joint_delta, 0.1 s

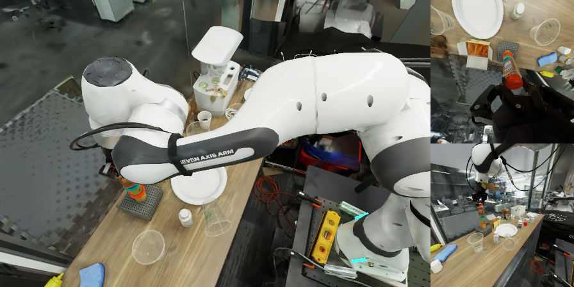R joints 11 29 4 -81 -4 126 2, 752 188 285, 28 6 -96, -22 98 0, 44. Camera 387 364 835, 23 -52 -82, -91 -41 0

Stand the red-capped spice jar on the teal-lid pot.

R500508499496498514501461
